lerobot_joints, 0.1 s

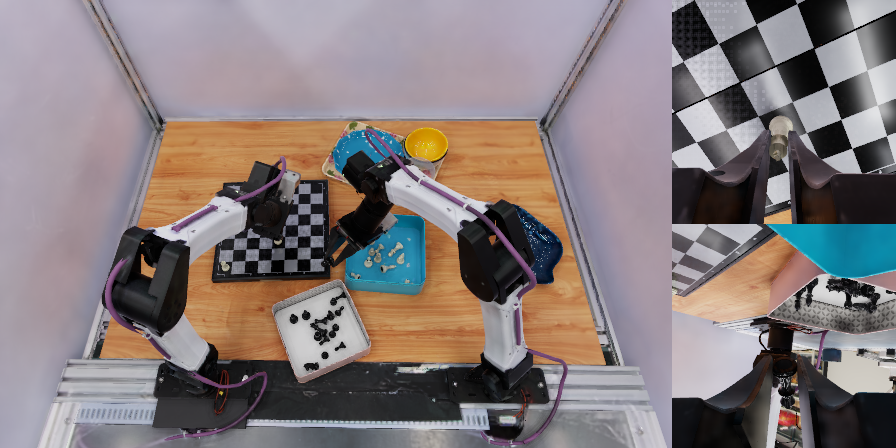R joints 38 116 95 -65 -31 84, 237 33 126, -28 44 -86, -72 -69 -12, 18. L joints -21 94 59 -26 -1 1, 335 175 60, 44 -17 -88, -37 -93 -1, 12. Camera -169 11 958, 51 2 -86, 2 -100 -2
{"right_j1.pos": 38.2, "right_j2.pos": 116.2, "right_j3.pos": 95.2, "right_j4.pos": -65.4, "right_j5.pos": -31.3, "right_j6.pos": 83.7, "right_grip.pos": 21, "left_j1.pos": -21.5, "left_j2.pos": 94.4, "left_j3.pos": 59.1, "left_j4.pos": -26.5, "left_j5.pos": -0.7, "left_j6.pos": 0.8, "left_grip.pos": 14}

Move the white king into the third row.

{"right_j1.pos": 35.9, "right_j2.pos": 118.7, "right_j3.pos": 98.2, "right_j4.pos": -67.5, "right_j5.pos": -40.8, "right_j6.pos": 92.2, "right_grip.pos": 0, "left_j1.pos": -21.5, "left_j2.pos": 94.4, "left_j3.pos": 59.1, "left_j4.pos": -26.5, "left_j5.pos": -0.7, "left_j6.pos": 0.8, "left_grip.pos": 0}
